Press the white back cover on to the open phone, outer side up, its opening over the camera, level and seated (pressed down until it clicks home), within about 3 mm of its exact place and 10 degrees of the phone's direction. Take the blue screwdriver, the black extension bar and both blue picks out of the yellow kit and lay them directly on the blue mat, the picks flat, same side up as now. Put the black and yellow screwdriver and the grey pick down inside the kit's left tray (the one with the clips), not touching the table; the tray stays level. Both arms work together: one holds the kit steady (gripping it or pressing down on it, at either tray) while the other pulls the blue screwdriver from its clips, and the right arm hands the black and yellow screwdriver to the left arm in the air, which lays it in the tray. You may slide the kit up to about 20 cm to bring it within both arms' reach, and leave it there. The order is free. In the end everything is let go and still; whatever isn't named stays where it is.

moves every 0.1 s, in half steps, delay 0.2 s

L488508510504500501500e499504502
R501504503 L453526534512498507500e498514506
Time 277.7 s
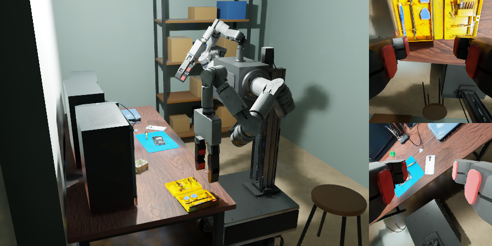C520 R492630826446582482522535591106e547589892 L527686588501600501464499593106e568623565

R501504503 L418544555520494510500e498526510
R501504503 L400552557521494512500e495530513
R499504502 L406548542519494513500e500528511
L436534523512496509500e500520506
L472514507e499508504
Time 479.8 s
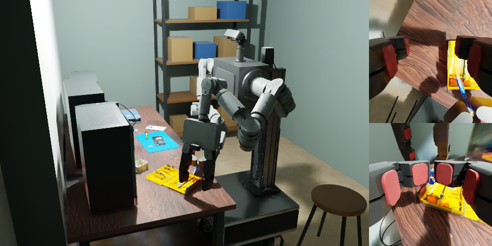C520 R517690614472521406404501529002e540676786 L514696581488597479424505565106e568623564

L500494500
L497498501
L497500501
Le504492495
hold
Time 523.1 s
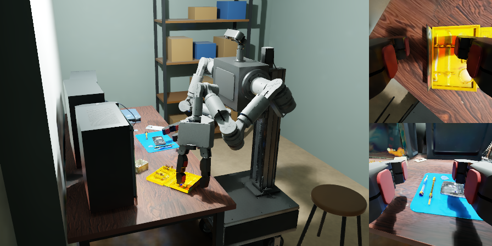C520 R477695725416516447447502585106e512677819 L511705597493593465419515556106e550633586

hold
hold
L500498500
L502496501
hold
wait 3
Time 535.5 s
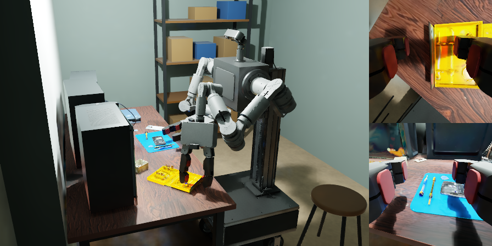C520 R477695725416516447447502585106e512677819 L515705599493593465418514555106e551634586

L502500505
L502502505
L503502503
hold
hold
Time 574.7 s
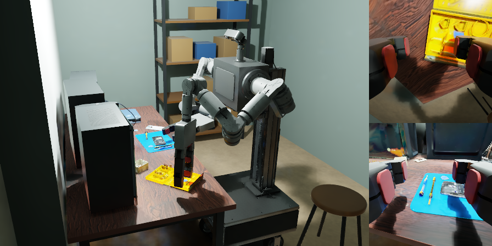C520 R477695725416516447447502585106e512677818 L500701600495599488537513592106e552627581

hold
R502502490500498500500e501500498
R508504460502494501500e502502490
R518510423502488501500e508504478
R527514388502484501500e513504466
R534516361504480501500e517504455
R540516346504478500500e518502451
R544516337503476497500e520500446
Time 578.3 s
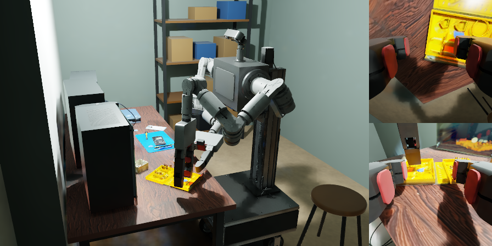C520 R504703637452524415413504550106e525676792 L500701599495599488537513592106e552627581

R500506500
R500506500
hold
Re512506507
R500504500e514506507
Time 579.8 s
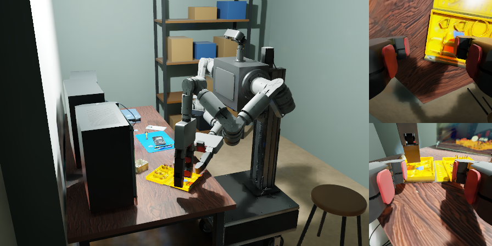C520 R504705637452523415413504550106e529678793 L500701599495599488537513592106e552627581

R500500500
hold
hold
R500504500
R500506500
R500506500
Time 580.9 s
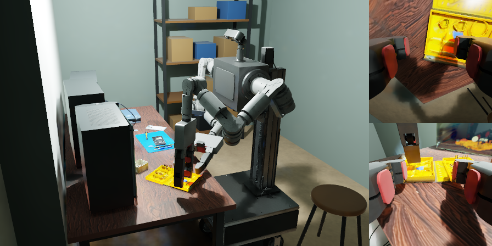C520 R504705636452522415413504550106e530678794 L500701599495599488537513592106e552627581

R499506502
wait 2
R499504502
R500504500 L503500499498500495500
R499504502 L506498496496500488500
R499504502 L506496496496500488500
R499506502 L507498494494500487500
R500504500 L505500498497500490500
L505498498499500491500
R499504502 L507498494497500490500
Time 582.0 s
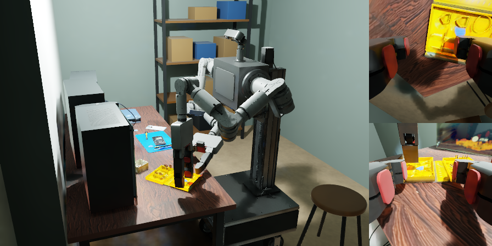C520 R504705636452522415413504550106e530678794 L501701598504599484538513592106e548623585

R499504502 L503498497496502492500
R499504502 L505500498496502492500e484500526
R499506502 L505498498497500490500e485500529
R500504500 L506498496497500490500
L505500498498500495500
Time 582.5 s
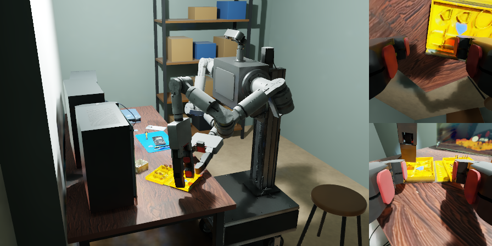C520 R504705636452522415413504550106e530678794 L503701597512598482539512591106e545621589

R499504502 L503500499
R499504502 L503504499
R499504502 L503504499
R499504502 L503504499
R500504500 L503504499
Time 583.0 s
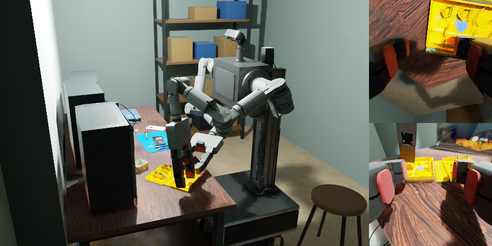C520 R504705636452523415413504550106e530678794 L503701597514597481540512591106e544621592

R500506500
R499504502 L501504498e497508509
R499504502 L501506498e497510509
R499504502 L502506501
R499504502 L502504501
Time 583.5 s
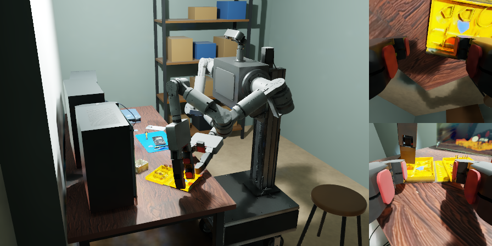C520 R504705636452522415413504550106e530678794 L503702597514597481540512591106e544622592

R500504500 L503504499
R500504500
R499504502
R499504502
R499504502
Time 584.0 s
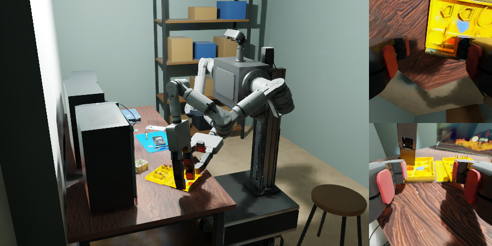C520 R504705636452523415413504550106e530678794 L503703597514597481540512591106e544623592

R500504500
R500506500
R499504502
R499504502
R499504502 L500502500
R499504502 L497504501
R500506500 L497504501
R500504500 L497504501500502500500
L498504499
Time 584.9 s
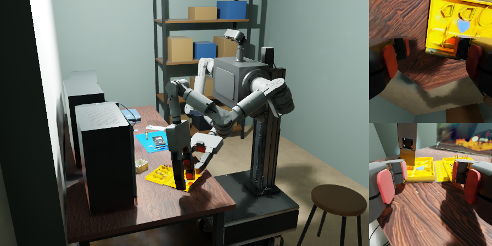C520 R503705636452522415413504550106e530678794 L503704597515597481539512591106e544623592

R499504502 L498504499
R499504502 L500504500
R499504502
R500504500 L500504500
R499504502 L500504500
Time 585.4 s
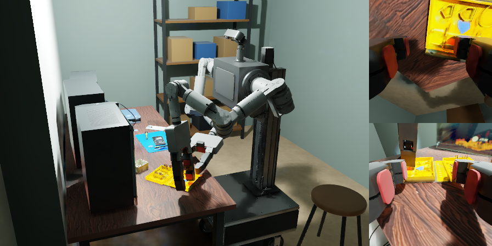C520 R503705636452522415413504550106e530678794 L503705597515597481540512591106e544624593

R499504502 L500504500
R499504502 L500504500
R500504500 L499504502
R500504500 L500504500
R499506502 L500504500
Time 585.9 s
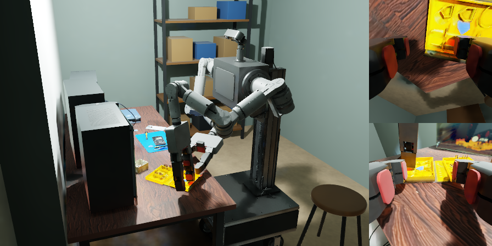C520 R503705636452523415413504550106e530678794 L503705597515597481541512591106e544624593

R499504502 L500506500
L500506500
R499504502 L500500500
R499504502 L500500500
R500504500 L500500500
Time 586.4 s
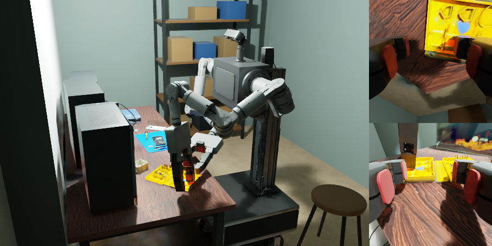C520 R503705636452523415413504550106e530678794 L503706597514597481542512590106e544625593

R500504500 L500498500
R499506502 L500496500
R499504502 L500498500
L499500502
R500504500 L497500501
R499504502 L497500501
R499504502 L497500503
R500504500 L495500502
R499506502 L496500500
R499504502 L495500502
L495500502
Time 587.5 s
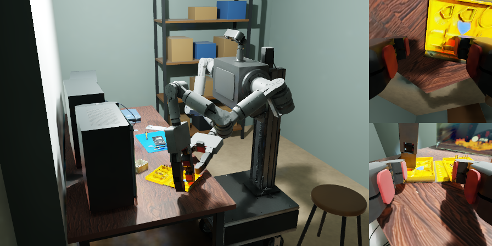C520 R503705636452523415413504550106e530678794 L503706597515597481541511590106e544624593

R499506502 L496500500
R500506500
hold
hold
R499504502
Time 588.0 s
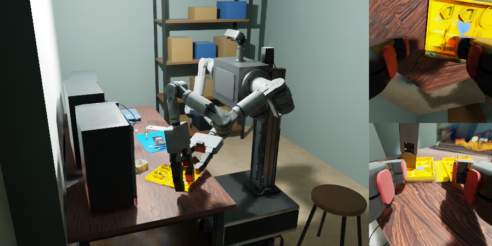C520 R503705636452522415414504550106e530678794 L502706597515597481542511590106e543624593

R499504502
R499504502
R499504502
R499504502 L497500501
R500504500 L497500503
R500504500 L495498502
R499504502 L496498500
R499504502 L497496501
R502506501 L497496503
R502506501 L497494501
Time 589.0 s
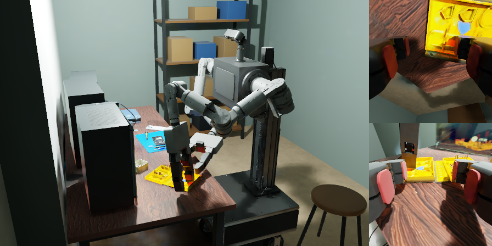C520 R503705636452523415414504550106e530678794 L502706597515597481541511590106e543623594

L497494501
R499504502 L497494503e497504509
L497494501e497504509
R502504501
R502506501
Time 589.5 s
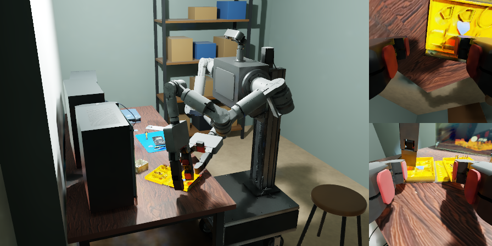C520 R503705636452522415414504550106e530678794 L501704598515597481542512590106e542623595

R500504500
hold
R502504501
R501506503
R499504502
hold
R500504500
R502506501
R502504501 L497498501
L497496501
R500504500 L497496501
R500506500 L497494501
R502504501 L495492502
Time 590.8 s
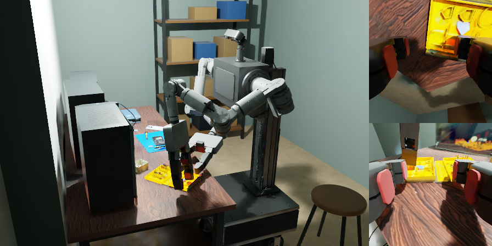C520 R503705637452522415414504550106e530678794 L501703598515597480541512590106e542622596

R502504501 L492492504
R500506500 L492492504
R502504501 L492492504
R502504501 L492494504
R502504501 L492494504
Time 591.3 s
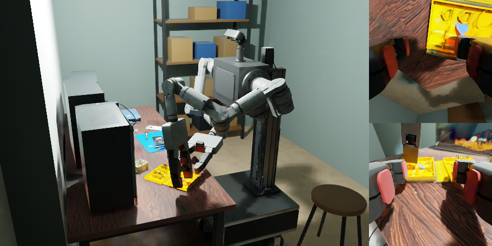C520 R503705636452522415414504551106e530678794 L500701598516597480542512590106e541620597

R502504501 L497496501
R500506500
R500504500
R502504501
R502504501
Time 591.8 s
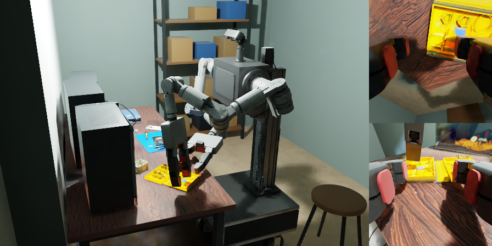C520 R503705636452522415414504551106e530678794 L498700599515597481541512591106e540619598

R502504501
R502504501
R502504501
R502504501 L503502499500504504500
R499504502 L505504498504506508500
R499504502 L505504498502504505500
R502504501 L505502498502504505500
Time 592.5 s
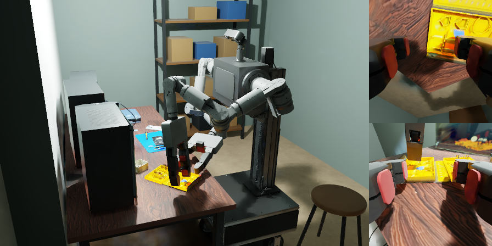C520 R503705636452522415414504550106e530678794 L497700599511598481543512589106e541620596

R502504501 L505502498504504506500
R500506500 L506502496502502505500
R500504500 L506502496502504505500
R502504501 L505502498502504505500
R502504501 L505502498502502505500
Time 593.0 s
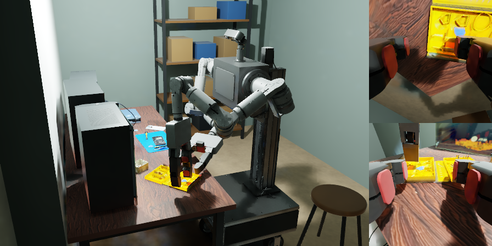C520 R503705636452522415414504550106e530678794 L499701599506598483545512588106e545625590

R499504502 L503502497503502503500e514498475
R499504502 L505504498503504503500e517496472
R502504501 L505502498502504505500
R502506501 L503502497502504507500
R499506502 L503502497
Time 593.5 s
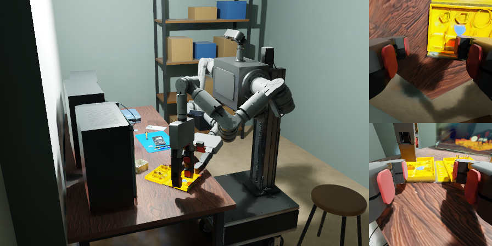C520 R503705636452523415414504550106e530678794 L500701598501599486548512587106e549626585

L503504499
L502504501e507492488
R500504500 L502504501e507490488
hold
R502504501
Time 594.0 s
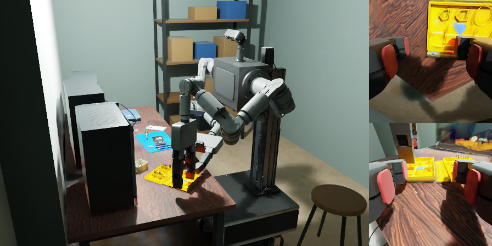C520 R503705636452522415414504550106e530678794 L501702598499599486549512586106e551628582

R500504500
R499504502
R501504503
R500506500
R500504500
R502504501
R499506502
R499504502 L501502498
R500504500 L503502497
R500504500 L503502497
R502504501 L503502497
R499504502 L503504499
R499504502 L500504500
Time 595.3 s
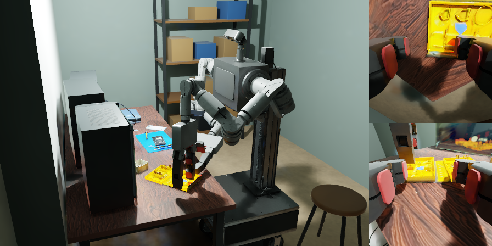C520 R503705636452522415414504550106e530678794 L501702597498599486549513586106e552627581

R502504501 L500504500
R500504500 L500506500
R499504502 L500504500
R501504503 L500504500
R500504500 L500504500
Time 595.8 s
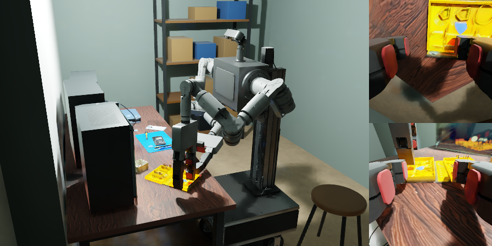C520 R503705636452523415414504550106e530678794 L501703597499599487549512586106e552628581

R500504500 L500504500
R499504502 L500506500
R500504500 L500504500
R500506500 L500504500
R499504502 L501504498
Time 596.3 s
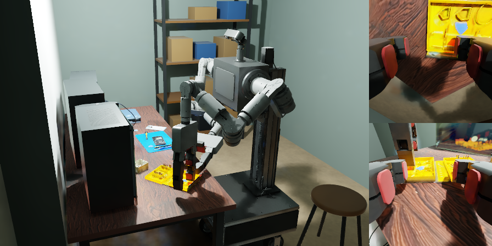C520 R503705636452523415414504550106e530678794 L501704597499599487549512587106e553628581

R499504502 L500504500
R500504500
R502504501 L500504500
R499504502 L501506498
R499504502
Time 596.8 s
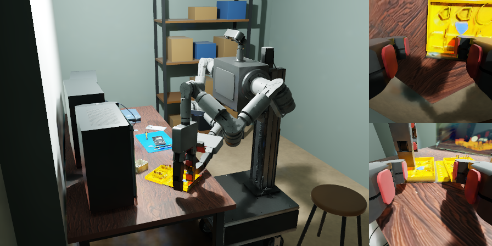C520 R503705636452522415414504550106e530678794 L501705597499599486548513587106e553629581

R502504501
L500504500
R499504502 L500504500
R499504502 L500504500
R500504500 L500504500
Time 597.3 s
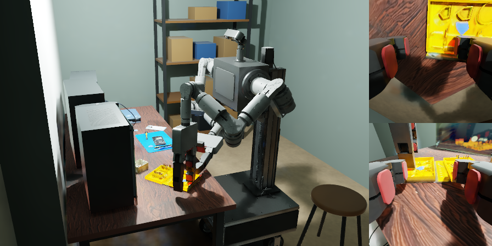C520 R503705636452523415414504550106e530678794 L501706597499599487548513587106e553629581

R499506502 L500504500
R499504502 L500500500
R500504500
R500504500
R499504502
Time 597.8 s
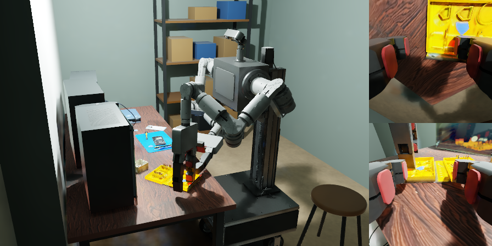C520 R503705636452522415414504550106e530678794 L501706597498599486549513586106e553630581

R499506502 L497500501
R500504500 L496500500
R500504500 L497498501
R499504502 L497498501
R499504502 L496500500
R499506502 L495500502
R502504501 L495500502
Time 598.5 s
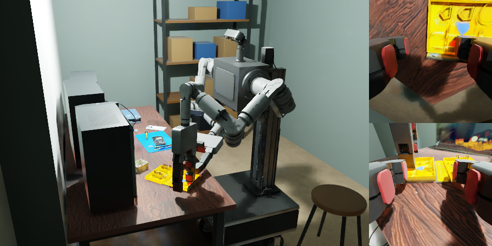C520 R503705636452523415414504550106e530678794 L501706597499599486549513587106e553629581

L495500502
R499504502
R499504502
R500506500 L497498501
R500504500 L497496501502498505500
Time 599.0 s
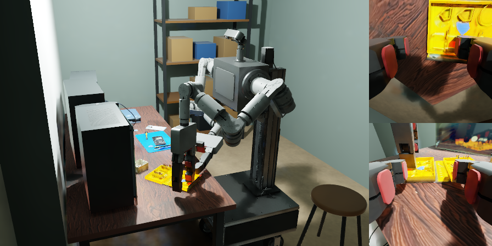C520 R503705636452522415414504550106e530678794 L500706597499599486549513586106e553629581

L497496501505498510500
R502506501 L500496500505500510500
R502504501 L501498498505500510500
L501498498507500511500
R499504502 L503498499506502513500
R499504502 L503498499502500507500
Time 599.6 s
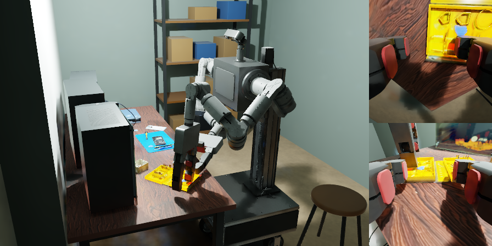C520 R503705636452522415414504550106e530678794 L500706598490599490547513587106e557632577

R500506500 L500500500
R500504500
R502504501
R499504502
R499504502
